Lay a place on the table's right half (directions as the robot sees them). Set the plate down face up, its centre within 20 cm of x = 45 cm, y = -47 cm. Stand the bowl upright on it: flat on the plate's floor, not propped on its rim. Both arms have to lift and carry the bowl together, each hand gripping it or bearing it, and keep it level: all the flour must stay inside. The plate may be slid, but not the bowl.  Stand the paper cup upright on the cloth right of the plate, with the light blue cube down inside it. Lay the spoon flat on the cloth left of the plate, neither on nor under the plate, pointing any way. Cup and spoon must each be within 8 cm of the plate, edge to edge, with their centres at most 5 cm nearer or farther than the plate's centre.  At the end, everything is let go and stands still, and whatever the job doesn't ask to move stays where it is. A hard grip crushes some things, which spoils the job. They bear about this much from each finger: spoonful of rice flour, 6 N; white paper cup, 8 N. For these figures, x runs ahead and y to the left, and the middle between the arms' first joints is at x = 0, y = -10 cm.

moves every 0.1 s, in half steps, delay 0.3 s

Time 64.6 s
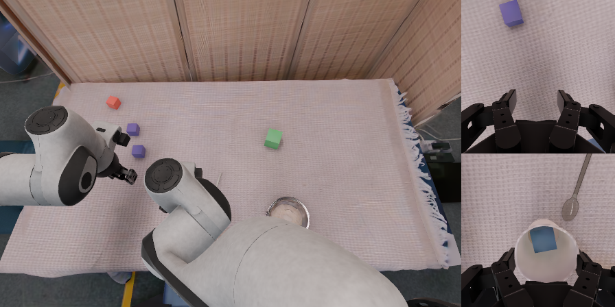C566 R475692286500600499600500499070e539556221 L424681309500600500596500471054e422552211

R498502502
R496502504
R496502504
R496502502
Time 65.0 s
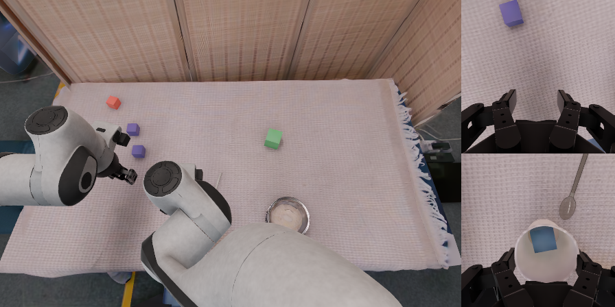C566 R476691285501600500600499500070e539556218 L424681309500600500596500471054e422552211

R496502502
R496502502
R496502502
R500474502 L518506501
R506446502 L534510500
R534434504 L556518501
R564428503 L568524501
R586432500506498494500 L576528503
R604454493506498492500 L578532504
R615472487506500492500 L578534506
